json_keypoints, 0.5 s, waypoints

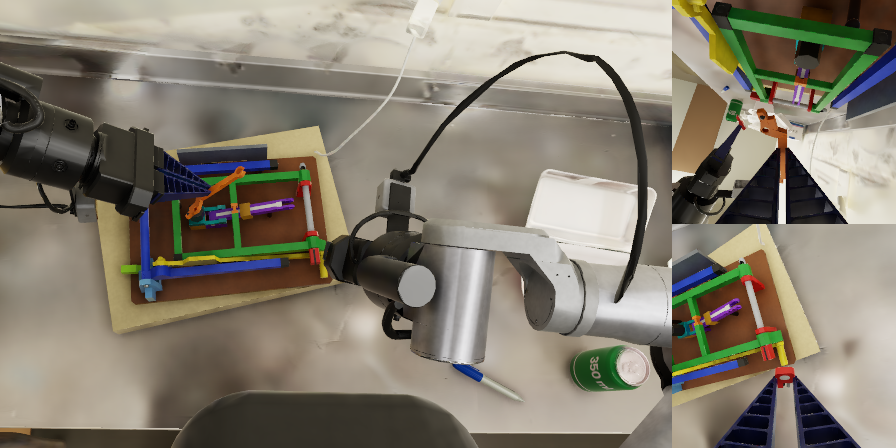R 339 -109 159, 38 18 -91, -11 -97 -23, 18. L 422 96 181, -1 -80 -59, 96 15 -22, 7. Camera 142 10 878, 32 -13 -94, 1 -99 14
{"right": {"points": [292.8, -130.0, 267.6, 341.0, -90.5, 163.3, 337.0, -127.0, 154.5]}, "left": {"points": [423.4, 192.7, 252.2, 435.3, 98.4, 177.8, 408.9, 94.2, 183.9]}}

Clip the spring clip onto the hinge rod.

{"right": {"points": [376.6, -71.8, 227.4, 471.5, -44.5, 158.5, 473.7, -64.2, 156.6]}, "left": {"points": [423.4, 192.6, 252.1, 431.7, 97.7, 178.5, 412.5, 94.6, 183.0]}}
